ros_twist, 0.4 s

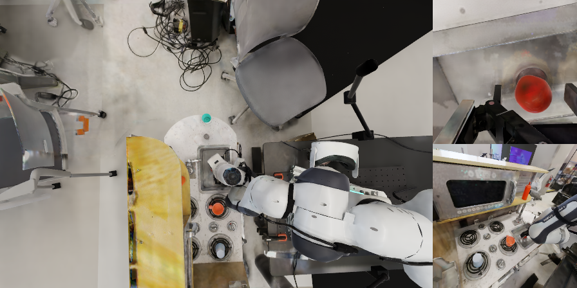R 570 -148 -41, 17 -3 -98, 13 99 -1, 74. Camera 565 -215 1078, 0 -6 -100, -100 0 0

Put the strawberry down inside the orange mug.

twist: {linear: {x: 0.000, y: 0.000, z: 0.001}, angular: {x: 0.00, y: -0.01, z: 0.00}}
gripper: {position: 0.074}
